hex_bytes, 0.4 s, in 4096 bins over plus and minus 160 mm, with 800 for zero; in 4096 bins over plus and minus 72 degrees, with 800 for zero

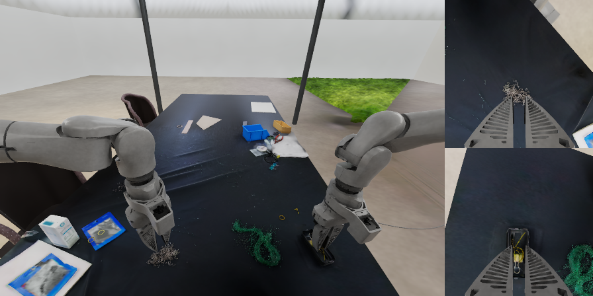R 315 546 340, -1 100 -1, -97 -1 -26, 21. L -176 496 313, 0 100 0, -73 0 -68, 22. Base. Camera 589, 0 50 87, 100 -1 0

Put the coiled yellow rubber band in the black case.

7F67EA80980C8017F5B72800800800800800800D23800800800
